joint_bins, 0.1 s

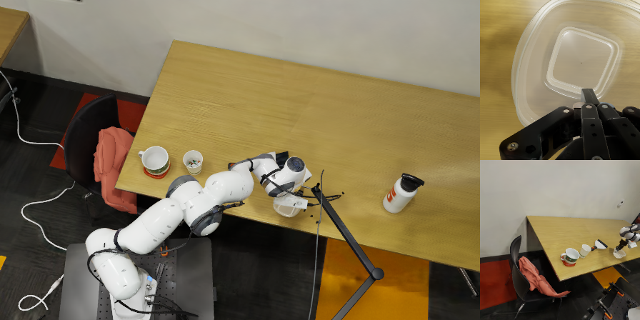R joints -60 61 -3 -72 4 134 -51, 346 -652 39, -1 1 -100, 24 97 0, 0. Camera -403 -391 1928, 45 -3 -89, -7 -100 0

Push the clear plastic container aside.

129 129 128 130 128 127 129 0
